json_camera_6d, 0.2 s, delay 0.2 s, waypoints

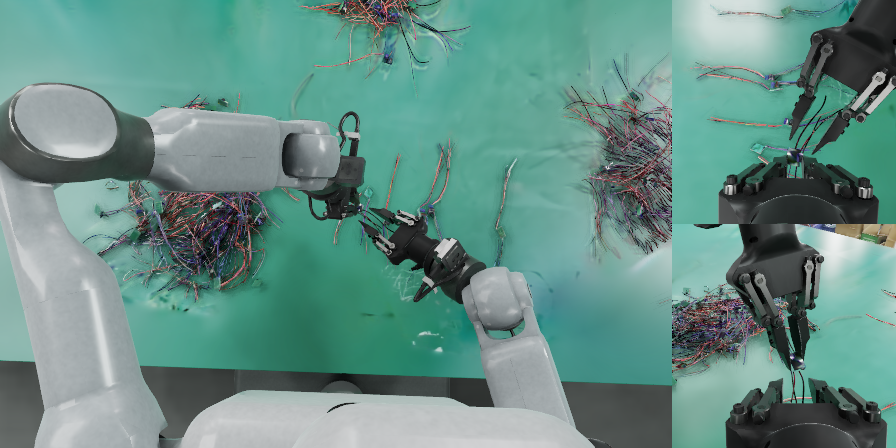R 59 -12 1142, -62 -40 67, 64 -75 14, 31. L 37 -30 1135, 31 22 92, -14 97 -18, 17. Camera 1244, 0 -19 -98
{"right": {"position": [0.059, -0.012, 1.142], "rotation": [-0.449, -0.522, -0.726, 0.644, -0.752, 0.143], "gripper": 0.031}, "left": {"position": [0.037, -0.030, 1.135], "rotation": [0.940, 0.070, -0.335, -0.138, 0.973, -0.185], "gripper": 0.017}}

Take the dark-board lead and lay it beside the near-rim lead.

{"right": {"position": [0.059, -0.013, 1.142], "rotation": [-0.440, -0.528, -0.727, 0.651, -0.745, 0.147], "gripper": 0.000}, "left": {"position": [0.035, -0.031, 1.135], "rotation": [0.939, 0.074, -0.336, -0.144, 0.971, -0.189], "gripper": 0.000}}
